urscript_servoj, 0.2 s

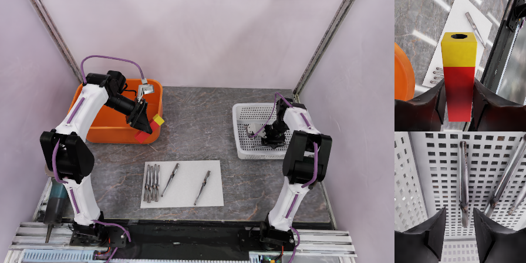R joints -11 116 90 -62 -9 -104, 391 -374 53, 5 17 -98, 99 9 6, 37. L joints -7 115 112 -84 53 40, 345 138 216, -8 -80 -60, -73 -36 58, 32. Camera -119 -44 913, 55 0 -84, 2 -100 1
servoj([-0.1849, 2.0330, 1.5626, -1.0844, -0.1641, -1.8224]) # right
rq_move(143) # right
servoj([-0.1291, 2.0019, 1.9620, -1.4705, 0.9260, 0.6996]) # left
rq_move(159) # left

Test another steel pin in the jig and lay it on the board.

servoj([-0.1765, 2.0179, 1.5738, -1.0886, -0.2155, -1.8407]) # right
rq_move(142) # right
rq_move(255) # left
